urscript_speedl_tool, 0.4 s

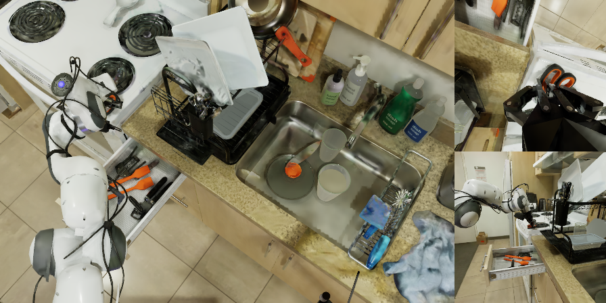R -421 1205 776, 12 91 39, -96 1 28, 13. Camera 1273, -1 90 44, 100 1 0

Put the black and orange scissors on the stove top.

speedl(in_tool([-0.006, -0.001, -0.017, -0.01, 0.01, 0.00]), a=5)
rq_move(177)
